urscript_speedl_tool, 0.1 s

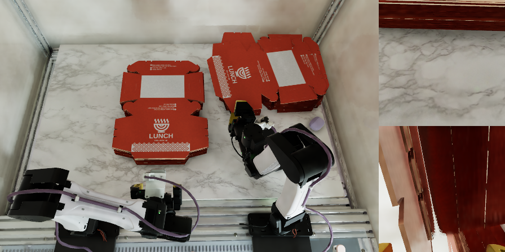R 181 862 520, -14 16 98, -11 98 -17, 53. L -84 862 235, 0 67 74, 100 0 1, 93. Camera 967, 1 89 46, 100 -2 0

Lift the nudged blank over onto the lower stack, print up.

speedl(in_tool([0.000, -0.002, 0.004, 0.03, -0.01, -0.01]), a=5) # right
rq_move(112) # right
speedl(in_tool([0.000, 0.000, 0.000, 0.00, 0.00, 0.00]), a=5) # left
rq_move(0) # left
